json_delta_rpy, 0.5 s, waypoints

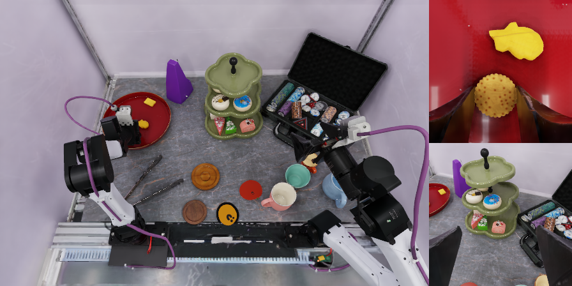R 200 -214 378, 93 37 4, 37 -93 -4, 87. L 407 390 23, 80 0 -60, 1 -100 0, 45. Camera -163 5 954, 49 4 -87, 2 -100 -3

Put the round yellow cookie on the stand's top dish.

{"right": {"position": {"x": 0.0, "y": 0.0, "z": 0.2}, "rotation": {"roll": 0.1, "pitch": 0.0, "yaw": 0.0}}, "left": {"position": {"x": -8.7, "y": 0.3, "z": 61.0}, "rotation": {"roll": 0.2, "pitch": -0.3, "yaw": -0.1}, "grip": 0.36}}
